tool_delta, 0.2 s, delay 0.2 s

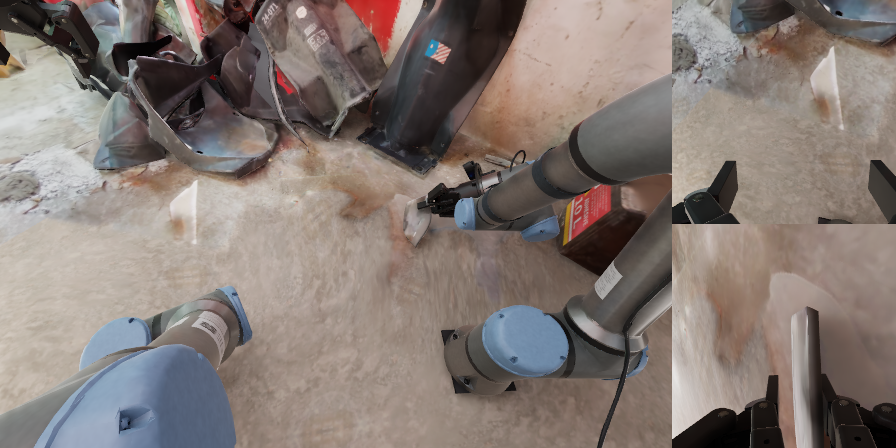R 282 704 533, -75 65 13, 63 76 -14, 27. L -400 236 418, -28 93 24, 96 25 14, 87. Camera 749, 2 83 56, 100 -3 0

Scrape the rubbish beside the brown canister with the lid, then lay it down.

R499519487500500500499 L500500500500500500501
